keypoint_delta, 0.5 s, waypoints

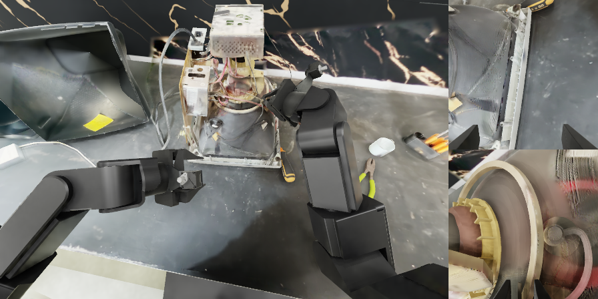R 115 352 355, -45 55 71, 71 70 -10, 15. L -55 375 158, 67 63 39, 7 47 -88, 55. Base. Camera 540, 0 87 50, 100 0 0

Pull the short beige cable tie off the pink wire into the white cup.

R498499500503503500497497501 L500500500500502496499498504
